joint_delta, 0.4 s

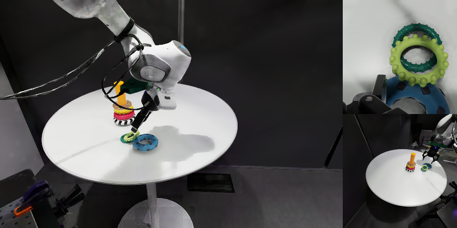R joints -5 28 4 -112 30 122 42, 551 74 75, -21 45 -87, 89 45 2, 88. Camera 188 -476 485, 61 62 -49, 71 -70 -1

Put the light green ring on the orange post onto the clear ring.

R499496519426560597486500
